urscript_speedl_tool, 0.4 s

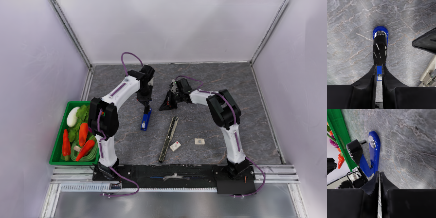R -44 923 528, -83 55 6, 55 83 -3, 0. L -124 857 526, 4 97 24, 99 0 -17, 5. Camera 963, -3 87 49, 100 3 0

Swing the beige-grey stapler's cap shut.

speedl(in_tool([-0.021, -0.019, -0.067, -0.02, 0.04, 0.03]), a=5) # right
rq_move(255) # right
speedl(in_tool([-0.124, 0.070, -0.026, -0.06, 0.10, 0.06]), a=5) # left
rq_move(90) # left
